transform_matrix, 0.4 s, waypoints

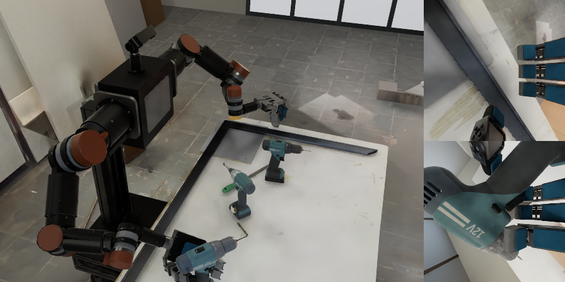R 536 -612 140, 69 -61 40, -68 -73 7, 20, tips -104 -56 142, -99 -111 135, -71 -125 130, -27 -105 91. L 528 466 82, 2 3 -100, 8 100 4, 41, tips -101 63 137, -101 119 137, -74 133 135, -43 141 126. Camera 871 -1475 1294, -28 78 -56, 94 34 0
right matrix: -0.246 -0.685 0.686 0.536 0.325 -0.725 -0.607 -0.612 0.913 0.074 0.401 0.140; gripper: 0.020; thumb: -0.104 -0.056 0.142; index: -0.099 -0.111 0.135; middle: -0.071 -0.125 0.130; ring: -0.027 -0.105 0.091
left matrix: -0.997 0.079 0.021 0.528 0.079 0.996 0.035 0.466 -0.018 0.036 -0.999 0.082; gripper: 0.041; thumb: -0.101 0.063 0.137; index: -0.101 0.119 0.137; middle: -0.074 0.133 0.135; ring: -0.043 0.141 0.126

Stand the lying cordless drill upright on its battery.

right matrix: -0.245 -0.685 0.686 0.536 0.325 -0.725 -0.607 -0.612 0.914 0.074 0.400 0.135; gripper: 0.014; index: -0.099 -0.111 0.136; middle: -0.072 -0.125 0.131; ring: -0.027 -0.105 0.090
left matrix: -0.997 0.079 0.021 0.528 0.079 0.996 0.035 0.466 -0.019 0.036 -0.999 0.082; gripper: 0.043; thumb: -0.101 0.064 0.137; index: -0.101 0.118 0.137; middle: -0.074 0.133 0.134; ring: -0.043 0.140 0.126
